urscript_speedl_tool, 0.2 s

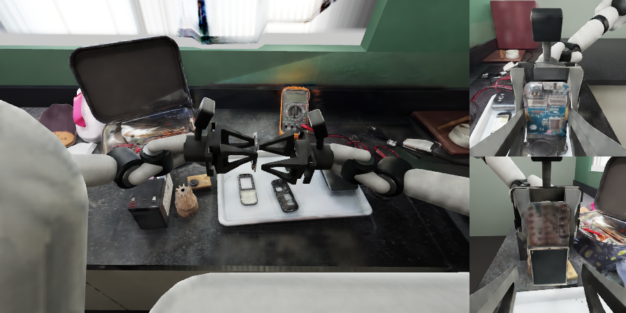R 69 359 346, -100 1 0, 0 0 100, 57. L 36 336 345, 100 1 0, 0 -1 -100, 38. Base. Camera 523, 0 72 69, 100 -1 0

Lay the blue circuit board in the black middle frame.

speedl(in_tool([0.003, -0.006, 0.036, 0.05, 0.01, -0.04]), a=5) # right
rq_move(89) # right
speedl(in_tool([0.000, 0.000, 0.000, 0.00, 0.00, 0.00]), a=5) # left
rq_move(161) # left
set_base([0.000, 0.000, 0.00])
